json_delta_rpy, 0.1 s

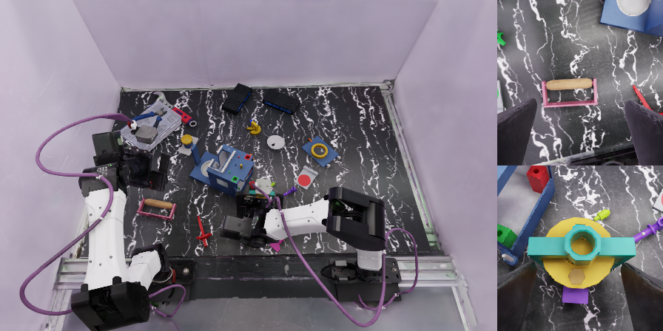R 209 1 62, 91 -11 -39, -10 -99 4, 86. L 230 316 204, 62 -16 -77, -26 -97 0, 86. Camera -178 29 962, 50 1 -87, -1 -100 -1

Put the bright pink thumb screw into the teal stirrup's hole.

{"right": {"position": {"x": -3.9, "y": 0.4, "z": 7.7}, "rotation": {"roll": -0.2, "pitch": 0.1, "yaw": 0.0}, "grip": 1.00}}
